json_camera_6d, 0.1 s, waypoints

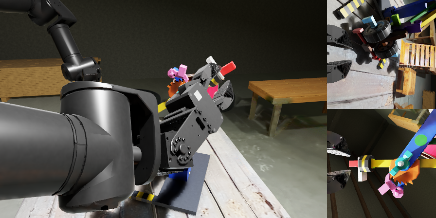R 121 -66 497, 50 -51 70, -57 -80 -18, 28. L -198 95 793, 37 76 -54, -91 18 -37, 23. Camera 467, 0 -91 -41
{"right": {"position": [0.121, -0.066, 0.497], "rotation": [-0.651, 0.309, 0.694, -0.570, -0.802, -0.178], "gripper": 0.028}, "left": {"position": [-0.198, 0.095, 0.793], "rotation": [0.183, -0.628, -0.756, -0.912, 0.179, -0.370], "gripper": 0.023}}

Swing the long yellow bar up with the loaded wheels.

{"right": {"position": [0.123, -0.069, 0.499], "rotation": [-0.647, 0.307, 0.698, -0.570, -0.803, -0.176], "gripper": 0.034}, "left": {"position": [-0.198, 0.095, 0.794], "rotation": [0.183, -0.629, -0.755, -0.911, 0.181, -0.372], "gripper": 0.023}}
